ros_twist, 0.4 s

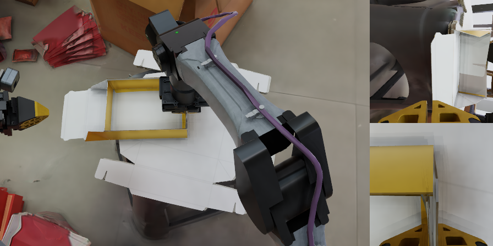R 397 34 26, -1 -1 -100, 12 -99 1, 3. L 363 347 8, 30 -87 -38, 4 -39 92, 0. Camera 118 7 700, 34 4 -94, 10 -99 0

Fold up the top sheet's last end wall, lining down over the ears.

right_twist: {linear: {x: 0.000, y: 0.000, z: 0.000}, angular: {x: 0.00, y: 0.00, z: 0.00}}
right_gripper: {position: 0.000}
left_twist: {linear: {x: 0.004, y: -0.029, z: -0.035}, angular: {x: 0.00, y: 0.00, z: 0.00}}
left_gripper: {position: 0.000}
